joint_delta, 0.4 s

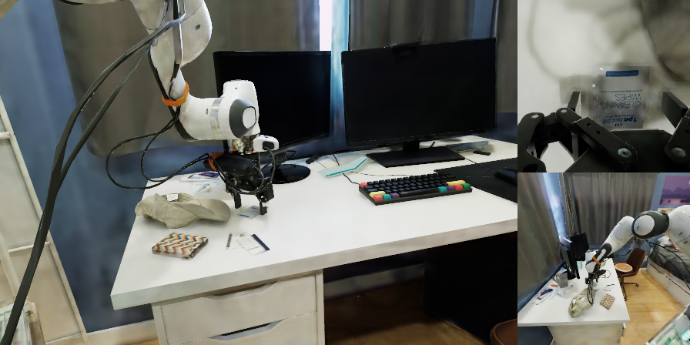R joints 22 47 6 -96 -8 143 20, 598 313 6, 0 0 -100, -24 97 0, 87. Camera 122 -396 371, 56 78 -29, 79 -60 -8

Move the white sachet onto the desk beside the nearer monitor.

R500497500496499501503448
